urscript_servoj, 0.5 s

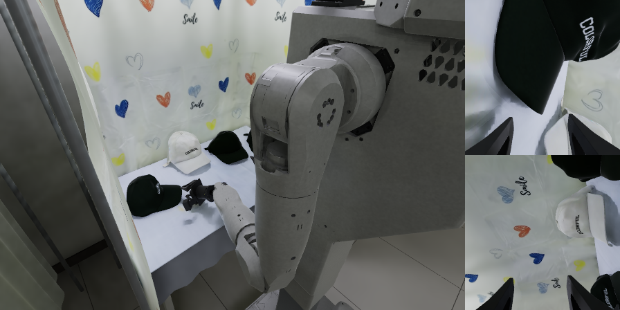R joints 24 -22 23 107 -123 15 21, 456 -137 195, 99 11 2, -1 32 -95, 48. L joints -6 4 -19 -81 106 -41 0, 568 174 46, 85 38 -37, 34 15 93, 48. Torso joints -186. Base. Camera -228 518 826, 65 -51 -56, -61 -79 0
servoj([0.4104, -0.3827, 0.3991, 1.8737, -2.1450, 0.2627, 0.3735]) # right
rq_move(119) # right
servoj([-0.0991, 0.0689, -0.3307, -1.4101, 1.8564, -0.7076, -0.0068]) # left
rq_move(119) # left
set_torso([-0.186])
set_base([0.000, 0.000, 0.0000])

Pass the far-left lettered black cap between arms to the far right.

rq_move(117) # right
servoj([-0.0868, 0.0438, -0.2862, -1.3713, 1.8330, -0.6723, 0.0068]) # left
rq_move(115) # left
set_base([0.000, 0.000, 0.0005])
